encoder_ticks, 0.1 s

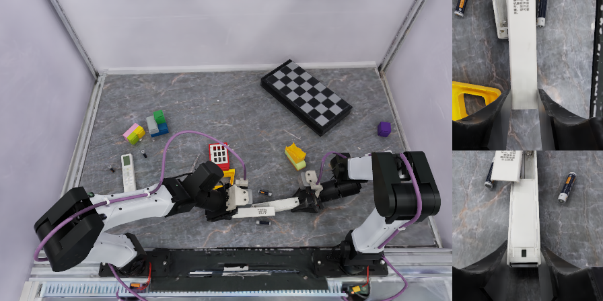R joints 0 96 32 -41 -65 -105, 173 -163 19, -11 91 -40, 99 11 -1, 29. L joints -53 78 35 -10 23 28, 140 31 53, 2 -68 -73, -100 -2 0, 28. Camera -164 13 955, 49 3 -87, 0 -100 -3
2051,3145,2412,1586,1303,851,29,1446,2934,2444,1936,2314,2366,28

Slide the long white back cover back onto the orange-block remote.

2051,3145,2417,1594,1320,859,10,1425,2953,2483,1990,2292,2310,23
